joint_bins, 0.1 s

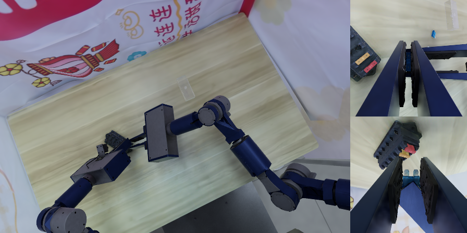R joints -67 123 89 -66 14 76 121, 455 152 88, 12 72 -68, -93 31 17, 16. L joints -101 -111 95 -119 -16 104 -10, 464 175 102, 35 -59 -72, -16 -80 58, 4. Camera 372 51 868, 14 -8 -99, -43 -90 1

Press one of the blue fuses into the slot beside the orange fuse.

128 128 128 128 128 128 128 88 128 128 128 128 128 128 128 0
